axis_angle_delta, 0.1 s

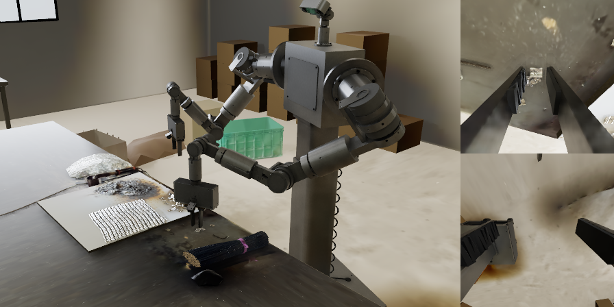R 414 -540 70, -1 -1 -100, 2 -100 1, 96. L 507 120 9, 0 -1 -100, 71 -71 0, 24. Camera 944 1675 877, -32 -88 -34, -94 34 0

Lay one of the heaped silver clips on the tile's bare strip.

left position: 0.1 0.1 0.0; rotation: 0.47 -0.88 -0.04 0.2
